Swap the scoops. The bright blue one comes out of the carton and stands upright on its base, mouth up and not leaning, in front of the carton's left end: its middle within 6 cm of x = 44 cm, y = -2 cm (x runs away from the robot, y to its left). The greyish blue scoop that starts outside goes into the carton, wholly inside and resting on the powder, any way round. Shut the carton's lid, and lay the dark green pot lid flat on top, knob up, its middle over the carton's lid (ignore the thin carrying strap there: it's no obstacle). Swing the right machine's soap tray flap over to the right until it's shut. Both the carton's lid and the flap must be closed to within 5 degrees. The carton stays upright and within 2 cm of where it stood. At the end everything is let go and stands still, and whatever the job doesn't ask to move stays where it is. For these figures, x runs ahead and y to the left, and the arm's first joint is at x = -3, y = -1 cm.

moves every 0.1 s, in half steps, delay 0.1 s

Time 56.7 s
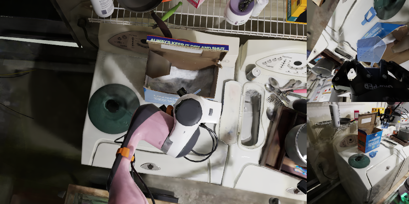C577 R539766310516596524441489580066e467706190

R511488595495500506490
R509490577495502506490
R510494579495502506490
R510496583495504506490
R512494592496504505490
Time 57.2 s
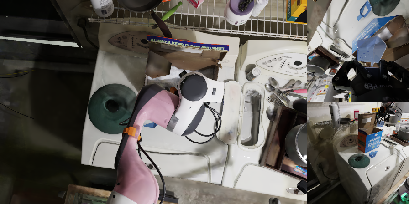C577 R540765325514596523440490579066e474707203

R512510592495504506490
R514524588493504507490
R512544568493504507490
R512558551491506509490
R509566530493506510490
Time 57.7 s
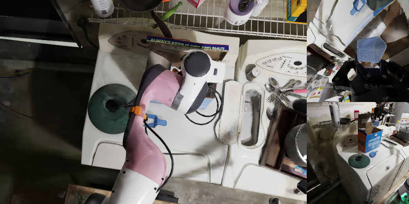C577 R541770338511597521440490579066e480710215

R507568520493506510490
R505570514494504509490
R507572510496504508490
R507578510497504510490
R507584507497504510490
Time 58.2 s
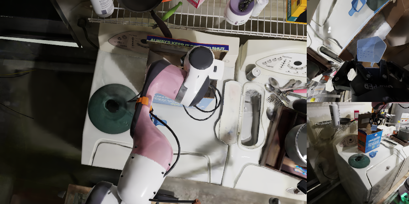C577 R541784342506599515441491580066e484713222

R508592501495504511490
R509594499495504511490
R509596499495502513490
R509594496495502513490
R510572497497500510490
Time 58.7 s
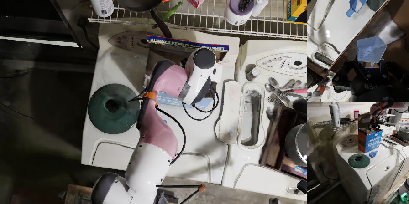C577 R541802342498600510443491582066e488717228

R512562496499500508490
R510550497500500507490
R508536497
R509532496
R509530496
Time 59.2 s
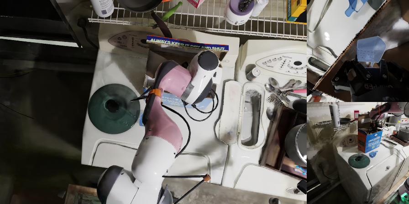C577 R541812342494600507443491582066e490719232

R508528494
R508522494
R508520494
R508518494
R508520494
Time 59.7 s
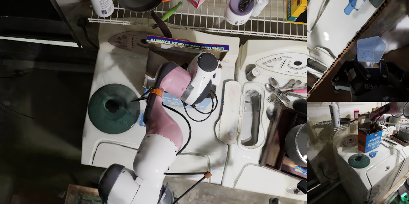C577 R541816342494600507443491582066e491720233

R508522494
R508522494
R508516494
R508510494
R508504494
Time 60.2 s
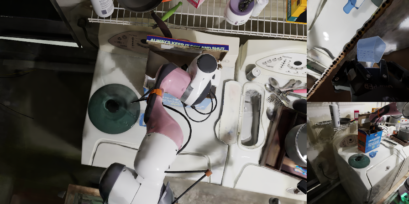C577 R541819343494600507444491582066e491721234

R508502494
R507502493501500502514
R503500493501500502514
R499500496500500500514
R498498497500500500509
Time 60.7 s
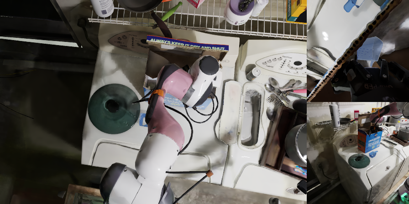C577 R543820342493599508444489582075e492721234

R496498498
R496496498
R496496498
R496496498
R496498498
R496498498
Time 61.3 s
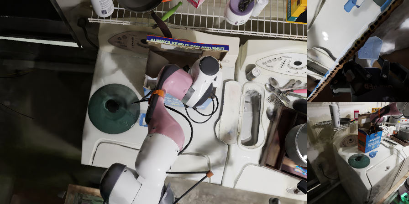C577 R543820342493599508444489582080e492721233

hold
hold
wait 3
R501468502
R502436503
R503390500499498498500
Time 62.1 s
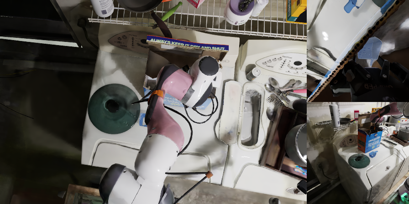C577 R542817342494599509443489582080e491720232

R502356499496496498500
R500338493494490492500
R499334488491484484500
R502340486492474479500
R502344486493470476500
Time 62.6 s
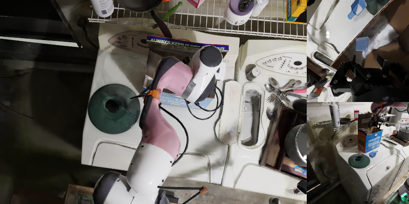C577 R540789341498600510437491577080e487716227

R506352488500464476500
R510356493505458477500
R511362495509456479500
R511366495513454481500
R511368495513454481500
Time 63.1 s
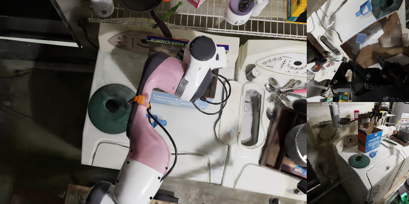C577 R539764341506598517421495561080e483712221

R509370496514452482500
R508374504516454484500
R508380514518454487500
R513410542513460491500
R519438568511466495500
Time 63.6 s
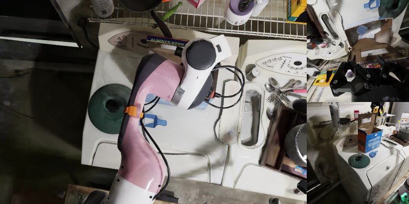C577 R538737342511593534405499532080e481711217

R522470568505478497500
R527494586502482499500
R529508600500486500500
R528510591501488502500
R529518595501490502500
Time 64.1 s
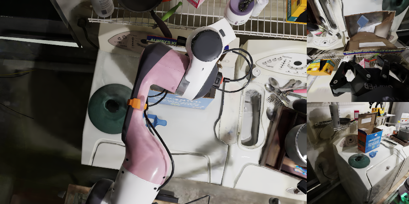C577 R540732353510592539402501522080e485714225

R529524595501490502500
R524540579501492502500
R520556562501492502500
R513570540
R511570526
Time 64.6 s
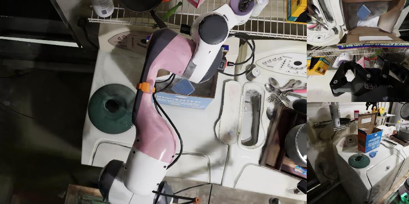C577 R542739365507591540401500517080e491723237

R509572516
R506576505
R503556498
R501534492
R495516459
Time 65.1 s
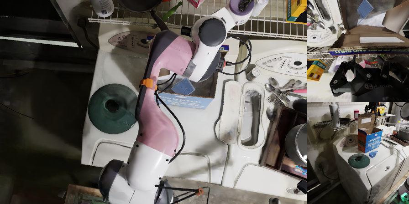C577 R544750369507591541401500516080e490722236

R492506430
R494504433
R492508417
R491514405
R492520410
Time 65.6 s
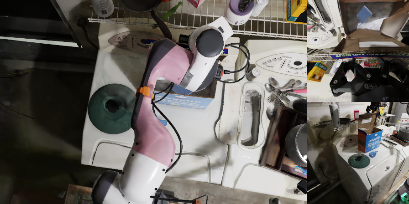C577 R541750360506591541401500516080e486715226

R490530404
R490536399
R491538411
R490550414
R491560418
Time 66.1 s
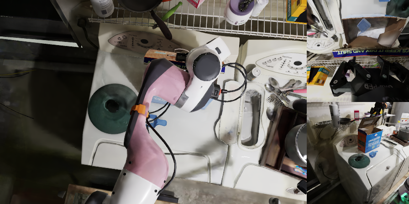C577 R539754346506591540401500516080e480709214

R494558430
R496570439
R496576446
R499564461
R501564470
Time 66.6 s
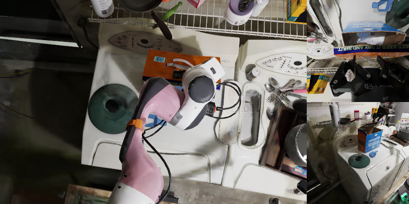C577 R537768335506592540401499516080e475707204

R503556476
R504546482
R506540488
R508532494
R508526497
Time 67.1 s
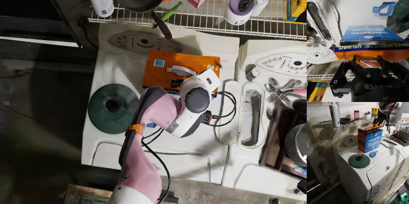C577 R536777331506592540401499516080e474706202

R508520501
R508516501
R508514504
R508508504
R509508506
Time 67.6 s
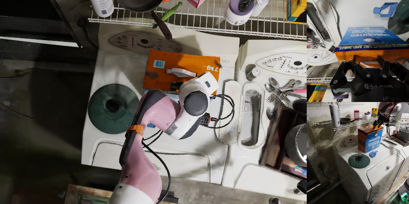C577 R536782330506592540401500516080e474706201

R509510506
R509512506
R509512506
R509512506
R509512506
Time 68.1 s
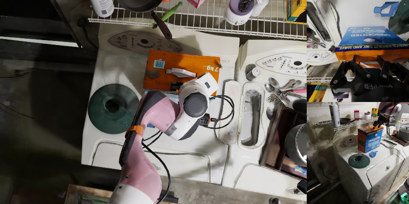C577 R536782330507591541401500516080e473706201

R509512506
R506512505
R506512505
R506512505
R506512505
R500478503
R490446500
R463434497496500501509
R437426491491500501509
